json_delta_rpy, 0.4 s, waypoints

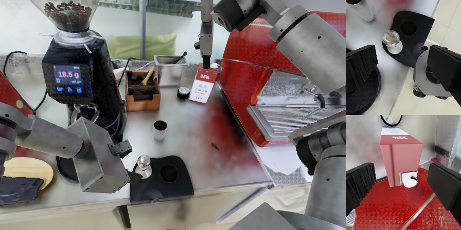R 730 -544 236, 0 -35 -94, 77 -59 22, 72. L 421 -73 158, 4 -50 -86, -100 -8 0, 71. Base. Head -30 48. Camera 210 -25 574, 57 -42 -71, -47 -87 14

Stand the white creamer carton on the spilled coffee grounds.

{"right": {"position": {"x": -1.5, "y": -16.2, "z": -55.7}, "rotation": {"roll": 0.4, "pitch": 0.1, "yaw": 0.4}}, "left": {"grip": 1.00}}
